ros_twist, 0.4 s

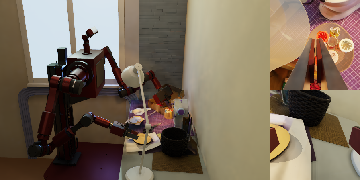R 392 -433 104, 94 -2 -35, 10 -95 30, 92. L 601 58 76, 52 -17 -84, -60 -77 -22, 2. Camera 526 -1711 852, -10 93 -34, 99 11 0

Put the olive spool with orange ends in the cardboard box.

right_twist: {linear: {x: 0.000, y: 0.000, z: 0.000}, angular: {x: 0.00, y: 0.00, z: 0.00}}
right_gripper: {position: 0.092}
left_twist: {linear: {x: -0.002, y: -0.003, z: -0.003}, angular: {x: -0.01, y: 0.00, z: 0.00}}
left_gripper: {position: 0.019}
